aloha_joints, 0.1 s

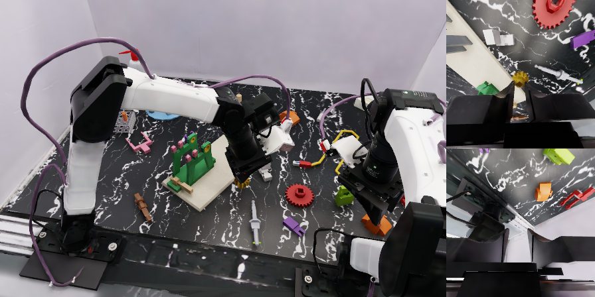R joints 0 55 55 -87 1 -50, 104 -336 158, 5 -3 -100, 76 -64 6, 45. L joints -58 112 85 -43 -3 6, 226 -44 75, 23 -29 -93, -89 -45 -8, 23. Camera -351 -97 716, 71 13 -69, 18 -98 0
[-1.010, 1.947, 1.487, -0.756, -0.045, 0.108, 0.26, -0.006, 0.961, 0.958, -1.526, 0.016, -0.880, 0.50]

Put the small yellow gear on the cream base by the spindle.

[-1.012, 1.946, 1.427, -0.673, -0.050, 0.118, 0.00, -0.006, 0.961, 0.958, -1.526, 0.016, -0.880, 0.50]
